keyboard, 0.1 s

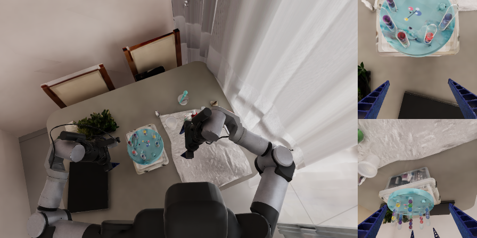R -6 1088 309, -37 93 -2, 5 0 -100, 103. L -328 1129 275, 43 88 18, 38 0 -92, 103. Camera 1330, -2 93 37, 100 2 0

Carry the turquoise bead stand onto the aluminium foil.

R> a3 f4 w2 L> d1 f2 w1 j1 x40
